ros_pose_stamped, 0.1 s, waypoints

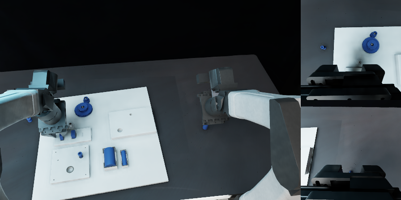R 329 -256 36, 56 -1 -83, -2 -100 -1, 13. L 355 223 31, 41 7 -91, 5 -100 -5, 22. Camera -115 0 707, 64 -10 -76, -15 -99 0
right_pose: {position: {x: 0.3295, y: -0.2563, z: 0.0365}, orientation: {x: 0.956, y: -0.012, z: 0.295, w: 0.001}}
right_gripper: {position: 0.0134}
left_pose: {position: {x: 0.3547, y: 0.2234, z: 0.0306}, orientation: {x: -0.977, y: -0.018, z: -0.212, w: 0.031}}
left_gripper: {position: 0.0219}

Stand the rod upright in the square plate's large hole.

right_pose: {position: {x: 0.3294, y: -0.2565, z: 0.0368}, orientation: {x: 0.955, y: -0.009, z: 0.296, w: 0.001}}
right_gripper: {position: 0.0000}
left_pose: {position: {x: 0.3517, y: 0.2175, z: 0.0467}, orientation: {x: -0.978, y: -0.015, z: -0.206, w: 0.009}}
left_gripper: {position: 0.0204}
